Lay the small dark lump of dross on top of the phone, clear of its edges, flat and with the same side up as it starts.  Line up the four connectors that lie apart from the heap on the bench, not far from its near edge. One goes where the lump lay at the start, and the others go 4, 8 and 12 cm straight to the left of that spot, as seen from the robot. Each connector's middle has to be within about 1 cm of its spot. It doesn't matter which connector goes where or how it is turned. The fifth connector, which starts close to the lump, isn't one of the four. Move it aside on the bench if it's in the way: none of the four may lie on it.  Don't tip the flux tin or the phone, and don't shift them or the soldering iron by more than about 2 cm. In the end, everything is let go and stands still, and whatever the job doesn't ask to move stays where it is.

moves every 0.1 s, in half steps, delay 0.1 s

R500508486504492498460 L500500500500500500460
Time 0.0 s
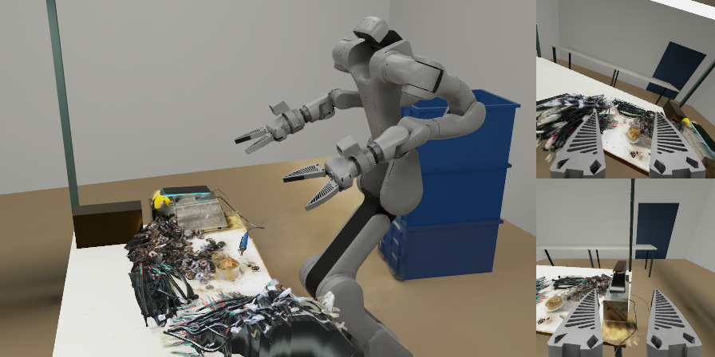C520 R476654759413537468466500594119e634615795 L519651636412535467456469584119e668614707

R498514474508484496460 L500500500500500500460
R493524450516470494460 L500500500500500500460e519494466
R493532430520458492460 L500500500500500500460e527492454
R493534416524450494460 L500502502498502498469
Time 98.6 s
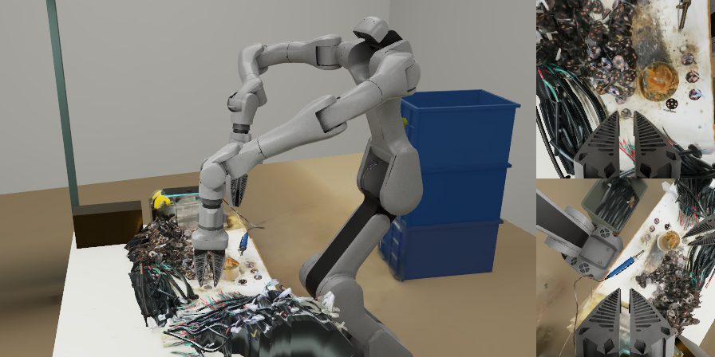C520 R474691709490598483437481425019e492593806 L459718629492600497599508508031e536585631

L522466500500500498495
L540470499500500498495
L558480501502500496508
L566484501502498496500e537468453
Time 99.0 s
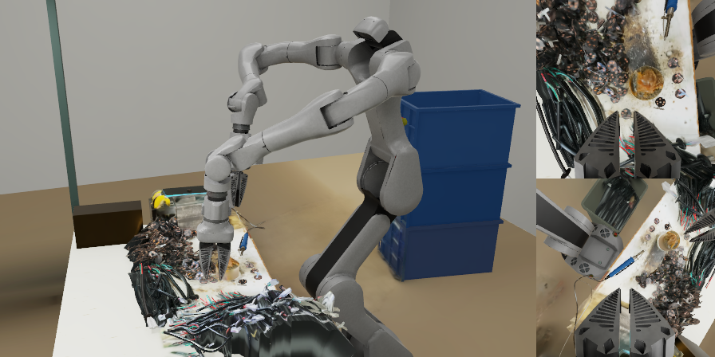C520 R474691709490598483437481425019e492593806 L466713630494600497600506507031e541580625

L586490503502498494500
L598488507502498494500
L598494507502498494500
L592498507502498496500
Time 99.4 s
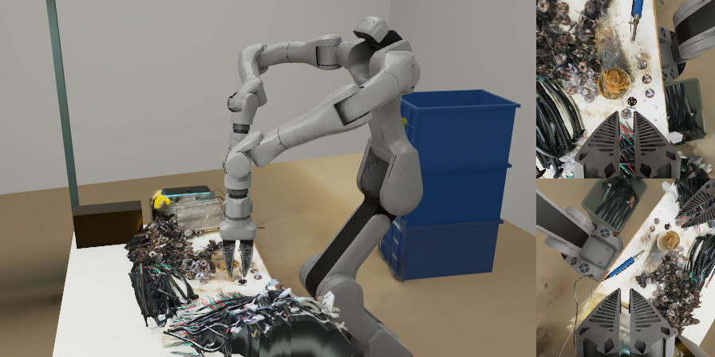C520 R474691709490598483437481425019e492593806 L485712631499600498600501507031e550575615

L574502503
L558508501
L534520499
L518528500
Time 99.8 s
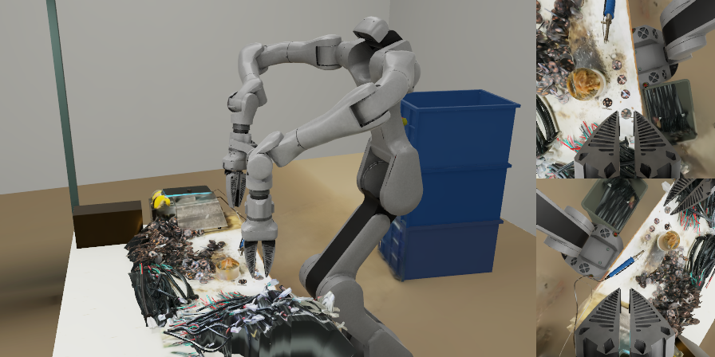C520 R474691709490598483437481425019e492593806 L496714632499600499600501508031e557574610

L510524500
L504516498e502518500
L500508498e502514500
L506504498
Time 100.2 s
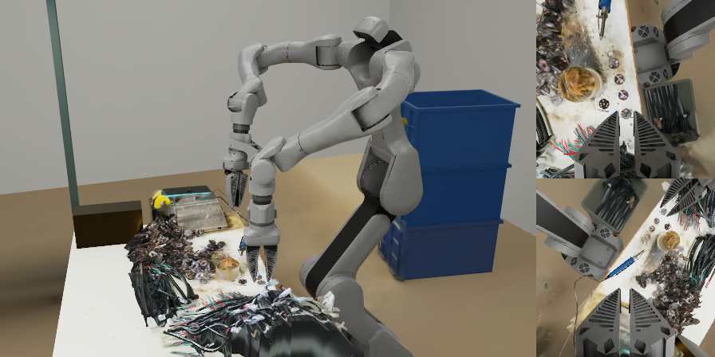C520 R474691709490598483437481425019e492593806 L497718633499600499600501507031e558577610

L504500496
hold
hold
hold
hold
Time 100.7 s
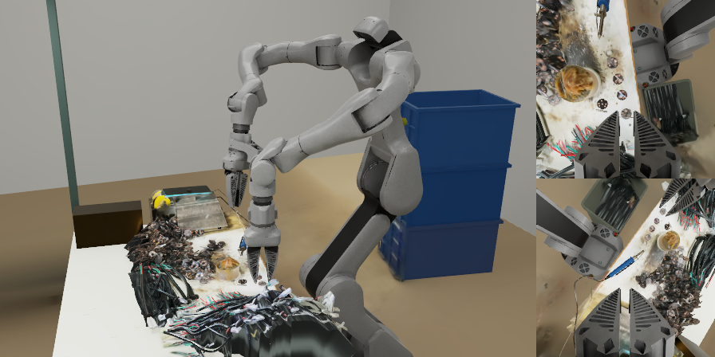C520 R474691709490598483437481425019e492593806 L498718632499600499600501508031e558577610

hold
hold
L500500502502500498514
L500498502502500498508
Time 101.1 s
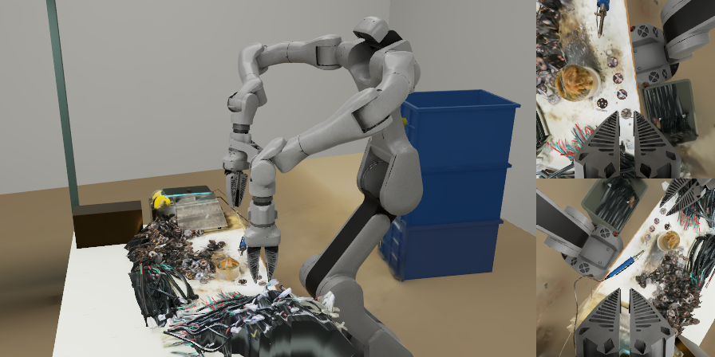C520 R474691709490598483437481425019e492593806 L498718632500600499600500508036e558577610

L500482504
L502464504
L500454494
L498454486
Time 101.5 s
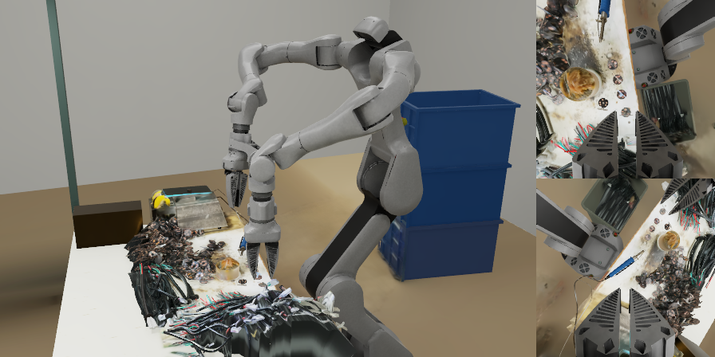C520 R474691709490598483437481425019e492593806 L498714632500600499600500507039e559575609

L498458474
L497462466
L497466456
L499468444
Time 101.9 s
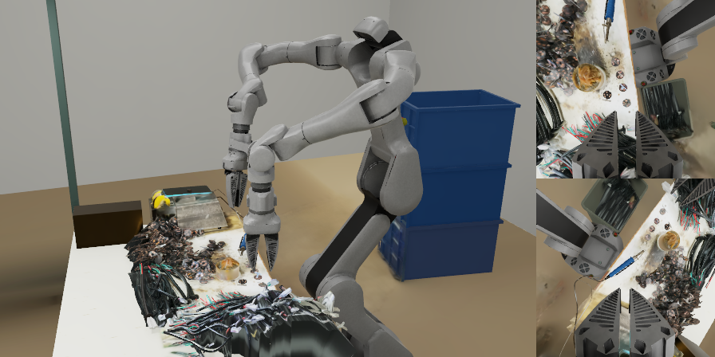C520 R474691709490598483437481425019e492593806 L498705626500600500600500508039e563570607

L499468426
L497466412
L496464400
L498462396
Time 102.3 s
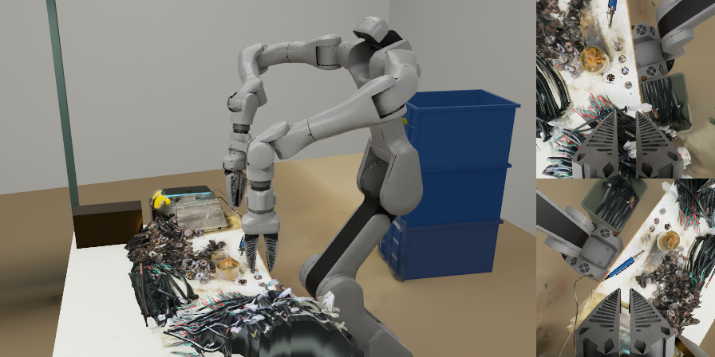C520 R474691709490598483437481425019e492593806 L497698610500600500600500508039e567567605

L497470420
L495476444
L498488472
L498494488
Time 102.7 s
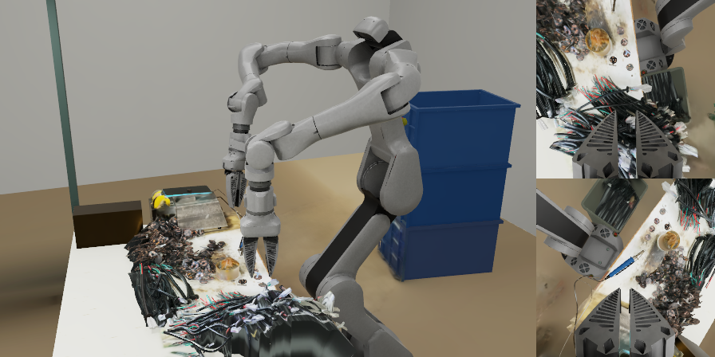C520 R474691709490598483437481425019e492593806 L497694599500600499600500508039e569566604

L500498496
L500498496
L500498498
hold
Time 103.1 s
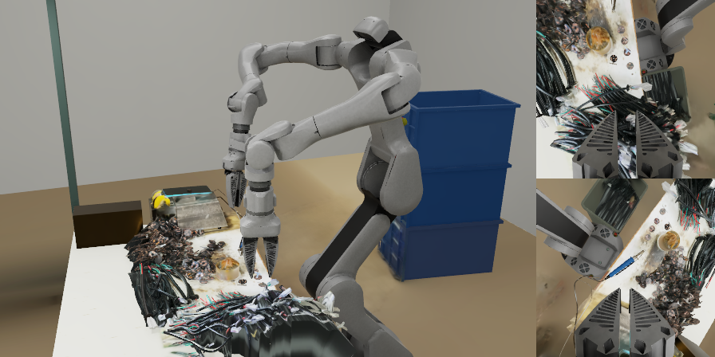C520 R474691709490598483437481425019e492593806 L497694598500600499600500508039e569566604

hold
hold
hold
hold
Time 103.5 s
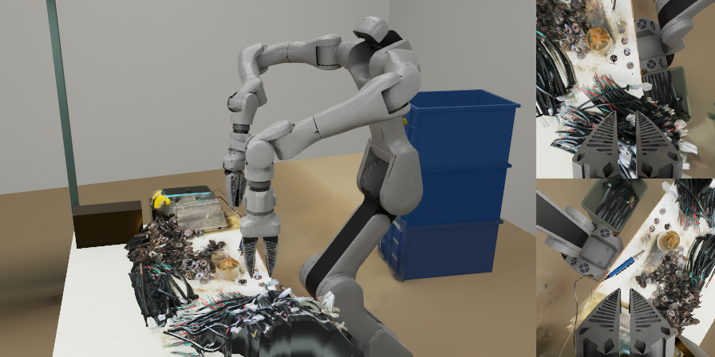C520 R474691709490598483437481425019e492593806 L497694598500600499600500508039e569566604

hold
hold
hold
hold
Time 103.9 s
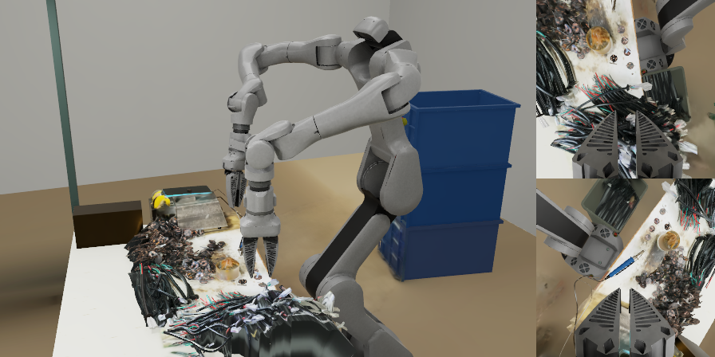C520 R474691709490598483437481425019e492593806 L497694598500600499600500508039e569566604

hold
hold
hold
hold
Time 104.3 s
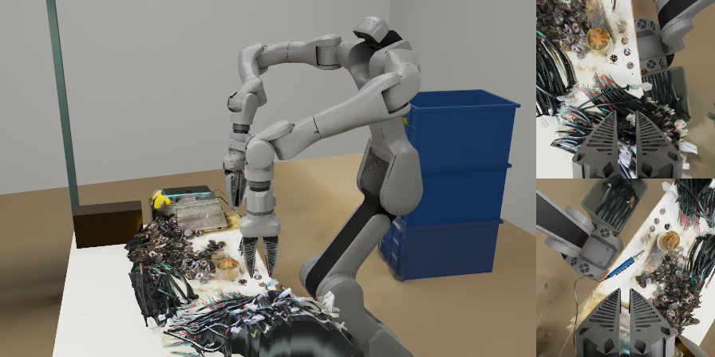C520 R474691709490598483437481425019e492593806 L497694598500600499600500508039e569566604

done
